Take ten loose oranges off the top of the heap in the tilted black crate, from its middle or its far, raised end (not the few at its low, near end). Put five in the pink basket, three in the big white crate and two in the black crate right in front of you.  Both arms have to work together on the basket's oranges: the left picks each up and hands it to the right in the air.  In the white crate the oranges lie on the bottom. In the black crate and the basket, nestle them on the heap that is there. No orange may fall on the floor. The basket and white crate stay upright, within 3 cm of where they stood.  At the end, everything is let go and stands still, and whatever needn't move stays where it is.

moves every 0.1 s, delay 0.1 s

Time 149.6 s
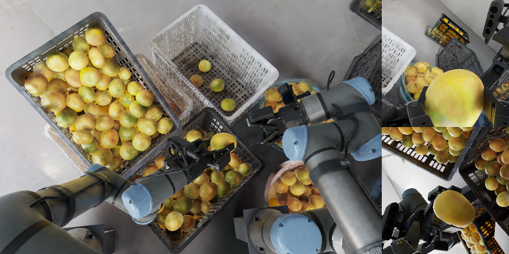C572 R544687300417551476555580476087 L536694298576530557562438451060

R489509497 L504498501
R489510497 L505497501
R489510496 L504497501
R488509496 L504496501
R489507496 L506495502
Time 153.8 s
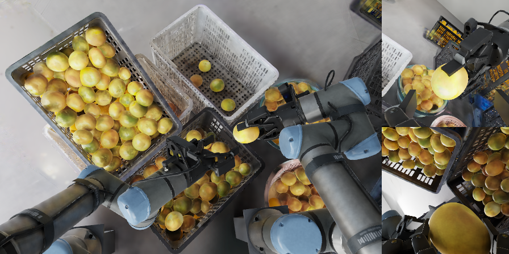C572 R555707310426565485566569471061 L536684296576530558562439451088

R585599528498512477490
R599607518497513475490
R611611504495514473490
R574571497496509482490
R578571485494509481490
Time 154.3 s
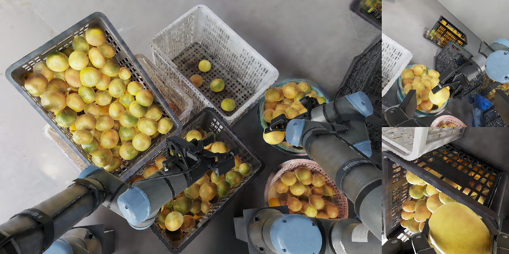C572 R595748315450586492579541455061 L536684296576530558562439451088

R587576471493510479490
R578569472493509482490
R575563459492509483490
R578563445491509481490
R569556449491509483490
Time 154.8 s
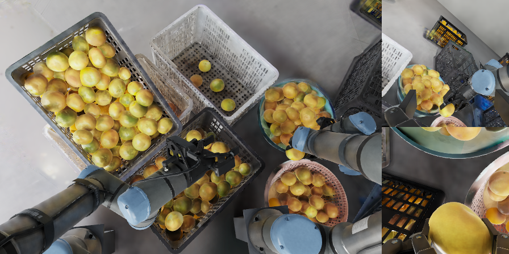C572 R629777300475596487580513441061 L536684296576530558562439451088

R560548442490507485490
R558546432489508485490
R571557404485510480490
R555545407486509482490
R540533415487508485490
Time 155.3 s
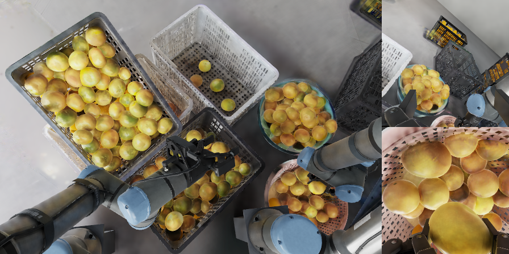C572 R657799266498596471570481432061 L536684296576530558562439451088

R528524427488507489490
R517516444491505492490
R509509465494503495490
R503504484498501498490
R500501495
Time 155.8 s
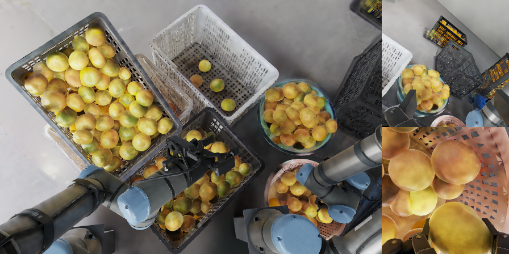C572 R665806244507591459562464430061 L536684296576530558562439451088

hold
hold
hold
L496502507499497501500
L484506526497491503500
L465511553494482506500
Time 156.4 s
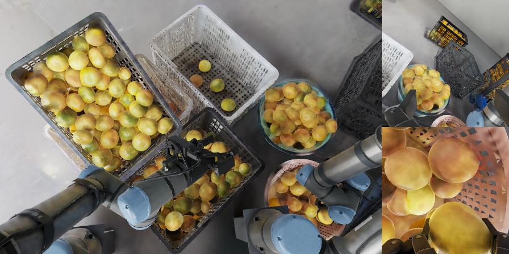C572 R664806244507591459562464430061 L534685298573533560565439454088

L442515575492475509500
L421518586490469511500
L402520586489465513500
L389518577488463514500
L383515562488464515500
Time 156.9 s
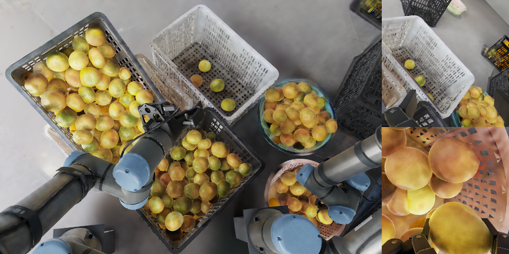C572 R664806244507591459562464430061 L498694334532554578586449500088

L385510546488466514500
L398506530490471513500
L418502517492477510500
L448500508495486506500
L477498504498494502500
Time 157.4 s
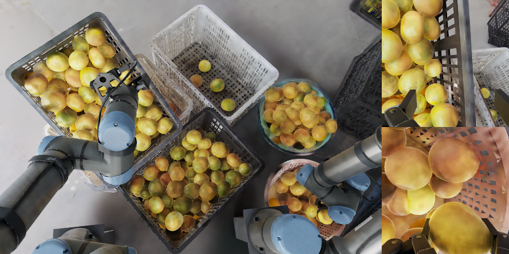C572 R664806244507591459562464430061 L456698347487568573584469544088

L495498501
L500497501
L500498501
L500498501
L500498500
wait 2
L495501504499497501500
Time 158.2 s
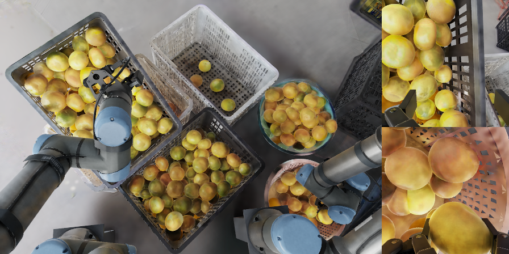C572 R664806244507591459562464430061 L455698348487567573584469544088

L482506514495491502500
L464511527491481505500
L448515535489474507500
L439514538489470511500
L438511535489471512500
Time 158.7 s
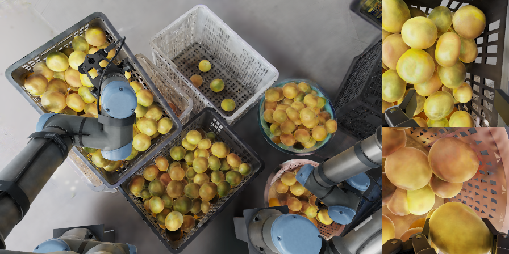C572 R664806244507591459562464430061 L439702359462573557570482569088

L444506531490473513500
L454502524493479512500
L470501515496486509500
L486500506498494505500
L497501501
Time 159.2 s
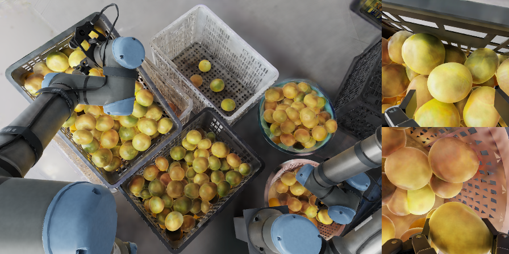C572 R664806244507591459562464430061 L421703369437569535548500588088

hold
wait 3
R500503500 L496504502
R500505500 L492508504
R500508500 L488510505
R500507500 L489512504
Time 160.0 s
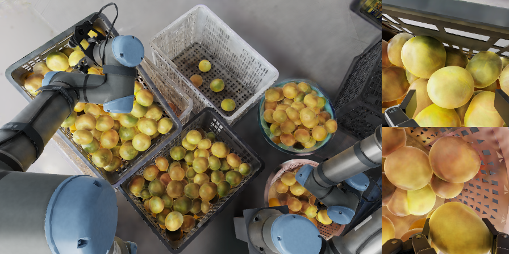C572 R664807243507591459562464430061 L419705370437569535548500588088

R500508500 L489512504
R501507501 L489512504
R501510501 L489511504
R501511501 L490511504
R500511500 L493509503
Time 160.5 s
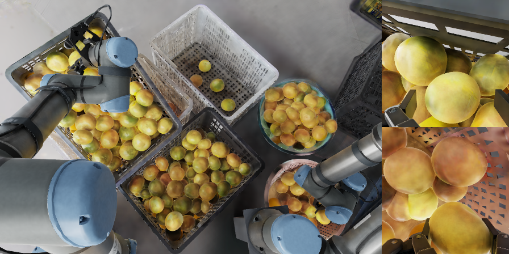C572 R664811243507591459562464430061 L414709372437569535548500588088

R500508501 L494507502
R500505501 L496504501
R501503501 L497504501
R501502501500500500518 L498503500500500500460
R501502501500500500518 L498502500500500500460
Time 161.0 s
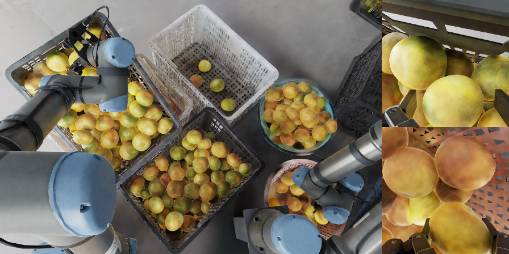C572 R664814243506591459562464430061 L413711373437569535548500588087

R500501500500500500518 L499501499500500500460
R500501500500500500515 L499502499500500500460
L500500497500500500460
L500500499500500500460
L500500497500500499460
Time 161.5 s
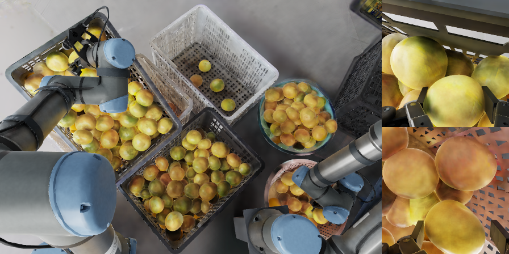C572 R664814243506591459562464430079 L413711373436569535548500588062

L500500499500500500460
R499497501 L504496497
R499493502 L508492495
R498490503 L511489494
R498490504 L512488494
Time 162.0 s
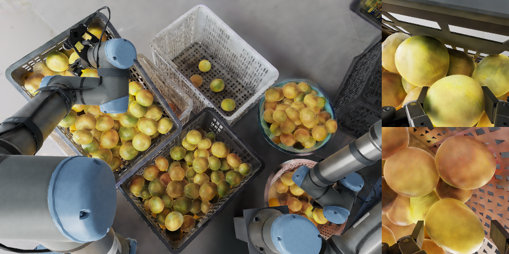C572 R664812244506591459562464430079 L415709371436569535548500588062

R498490504 L511487494
R498490504 L511486495
R498490503500500499508 L510486495
R498490503500500499508 L511487495
R498490503500500500508 L510487494
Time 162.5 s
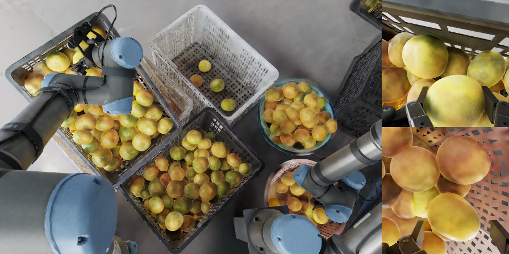C572 R663808245507591458562464430086 L420703368436569535548500588062

R498490503 L510486494
R498493502 L506490496
R500496502 L503494499
L500498500
hold
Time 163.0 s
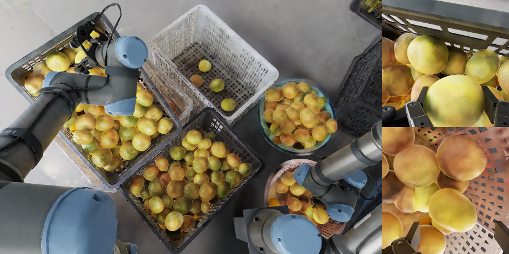C572 R662806245506591458562464431087 L422701367436569535548500588062

hold
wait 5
L511500495501503498490
L538499483504511494490
L571498465507522490490
L589496450510529488490
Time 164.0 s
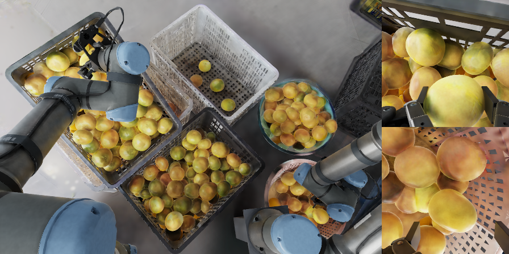C572 R662806246506591459562464430087 L433700362445571545558493581062

L584495446510529489490
L559495458508521492490
L529497479504511497490
L508499495501503499490
hold
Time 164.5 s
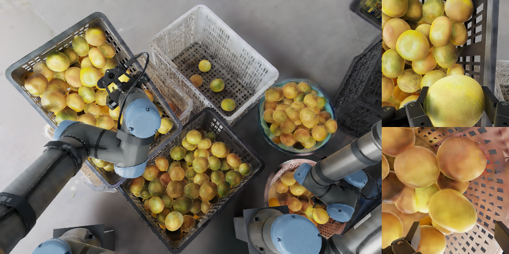C572 R662806246506591459562464430087 L457698346468570564577479561062

hold
hold
hold
L504501501500501499490
L516505501502505497490
L533509500503510494490
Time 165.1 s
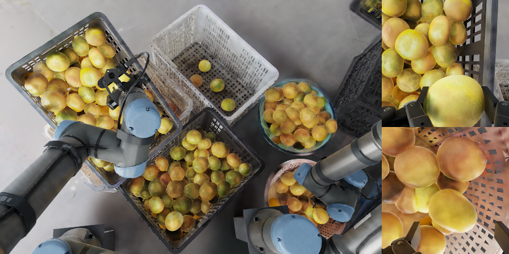C572 R662806246506591459562464430087 L458699346470570565577477560062

L552513497505516491490
L567513492506521488490
L579512486508526487490
L586507476509529486490
L589502466511532486490
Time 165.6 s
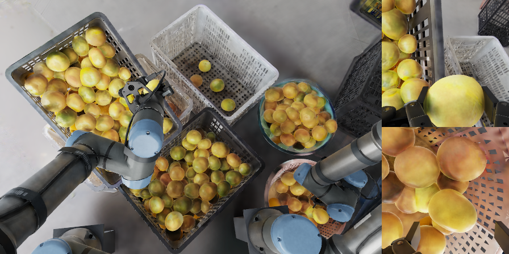C572 R662806246506591459562464430087 L492703340512563577586455523062

L589496454512533486490
L584491445512534487490
L576487437512532488490
L565485433512530489490
L554485433512527491490
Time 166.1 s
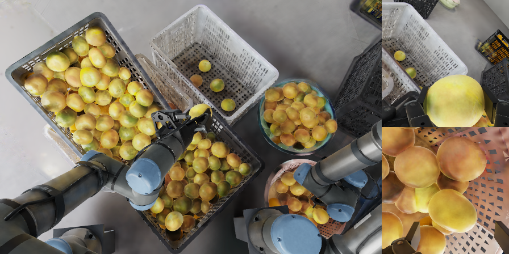C572 R662806246506591459562464430087 L526698315560541569574439472062

L541486439510524493490
L529489451508518495490
L517494468505511496490
L507498485502505498490
L501501496
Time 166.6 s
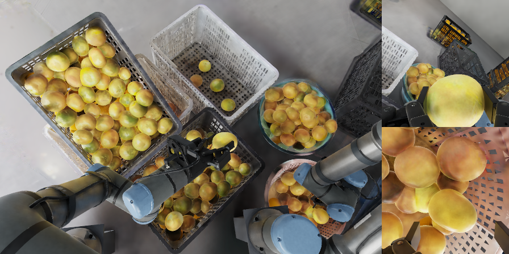C572 R662806246506591459562464430087 L536694299576530558562438451062

hold
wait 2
R498499504
R494496516503498502500
R487491534506497506500
R479484553509495510500
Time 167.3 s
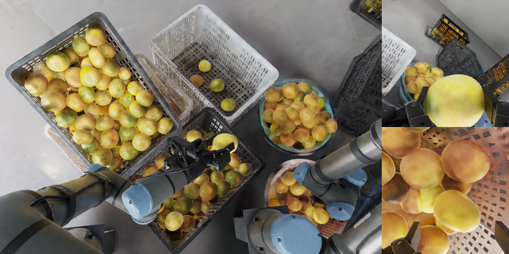C572 R661804251505592462564468430087 L536694298576530558562438451062

R469475569510493514500
R457465580512491516500
R443454586513490519500
R428442587514489522500
R415430584513488524500
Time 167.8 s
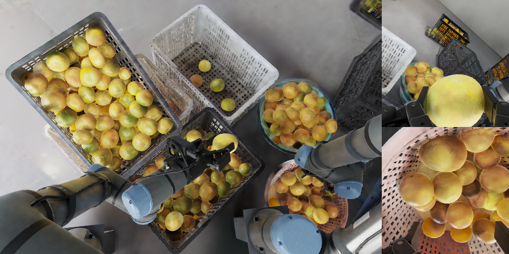C572 R636785290480596480578503438087 L536694298576530558562438451062

R402418574513487526500
R393407562512487527500
R388399546510487528500
R428433525506491518500
R428430513505491518500
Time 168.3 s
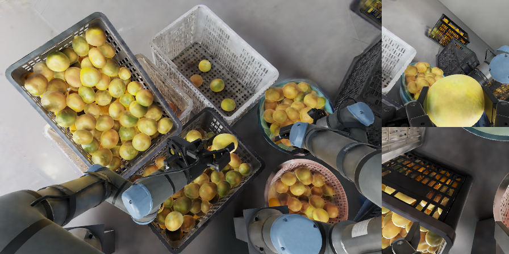C572 R594747312449585488579542456087 L536694298576530558562438451062

R423421502505491520500
R398390496505488527500
R410395483504488526500
R423404475502489523500
R437416471502491520500
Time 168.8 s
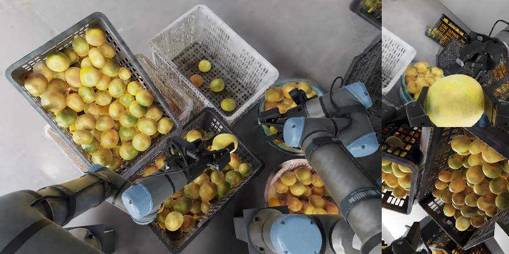C572 R556704307424562482564571472087 L536694298576530558562438451062

R452431472500493516500
R467448476500494512500
R481468485500496507500
R492486493500498503500
R498497499
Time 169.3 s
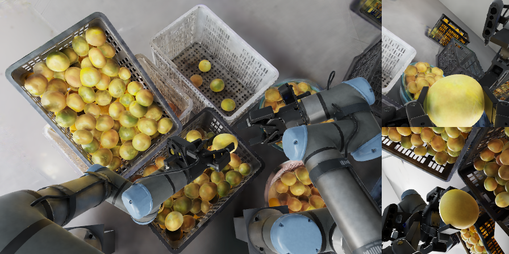C572 R544687299417551477556580476087 L536694298576530558562438451062

hold
hold
hold
R498506499 L502499500
R495511498 L503498500
R494516497 L504497501
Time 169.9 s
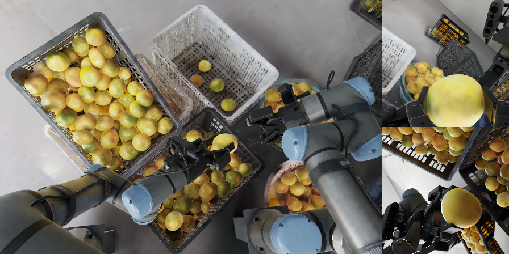C572 R543689299417551476555580476087 L537694299576530558562438451062

R494516497 L504497501
R492514497 L504496501
R490511497 L504496501
R489508497 L507495502
R490507496 L509493502
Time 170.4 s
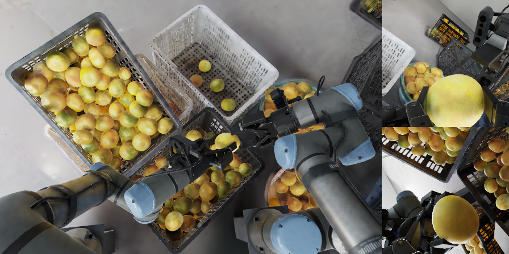C572 R540693298417551476555580476087 L538693299576531558562438451062

R492506496 L510493502
R494505497 L507494501
R497503499 L505496501
R498503499 L503497500
R498502499500500500460 L502497501
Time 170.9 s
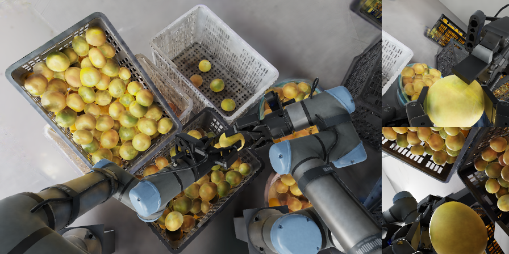C572 R537695297417551476555580476087 L541691300576531558562438451061

R498502499500500500460 L502498500
R499501499500500500460 L502498500
R500501499500500500460 L501498500
R502501500499500500460 L501498500
R501501500500500500460 L501498500
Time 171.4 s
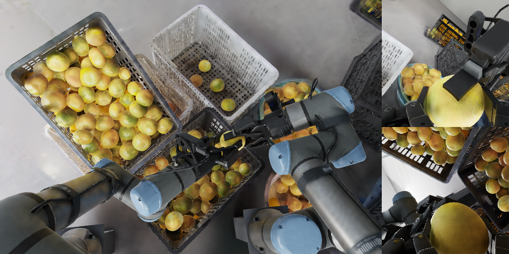C572 R537695297417551477555580477058 L541691300576531558562438451061

R501501500499500500460 L501498500
R501501500500500500460 L501498500
L500498499500500500527
L500498499500500500527
L499498499500500500527
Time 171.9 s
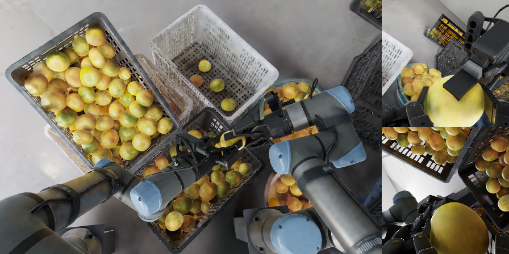C572 R537695297417550476555580476058 L541691300576531558562438451067

L500499499500500500521
R503497501 L497497497500500500509
R505493501 L494494495
R507489502 L492492494
R507489502 L492492494
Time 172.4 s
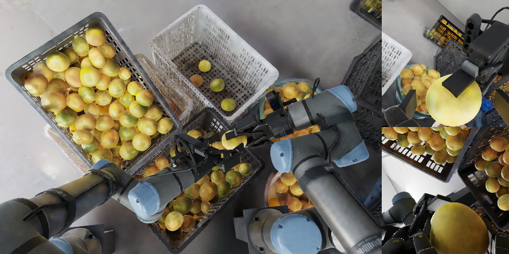C572 R539693298417550476555580476058 L539688298576530558562438451088

R507489503 L492493495
R507489502 L492492494
R507488502 L492492494
R508488502 L492492494
R505492502 L494496496
